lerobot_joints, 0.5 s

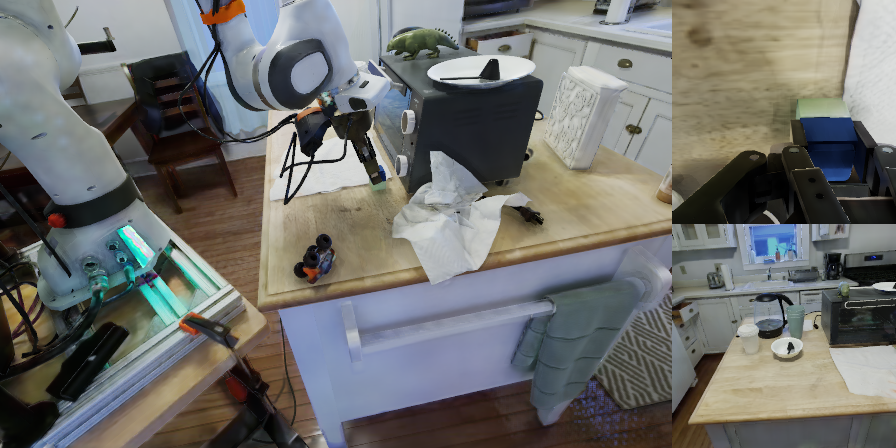R joints -32 18 -3 -147 -32 184 35, 446 -242 33, 27 -15 -95, 60 80 5, 32. Camera -32 -646 390, 52 60 -61, 69 -71 -11
{"j1.pos": -32.0, "j2.pos": 18.0, "j3.pos": -2.8, "j4.pos": -146.9, "j5.pos": -32.3, "j6.pos": 183.7, "j7.pos": 35.2, "grip.pos": 36}

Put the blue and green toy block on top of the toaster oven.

{"j1.pos": -47.8, "j2.pos": 8.5, "j3.pos": 14.8, "j4.pos": -150.2, "j5.pos": -23.5, "j6.pos": 176.4, "j7.pos": 27.0, "grip.pos": 0}
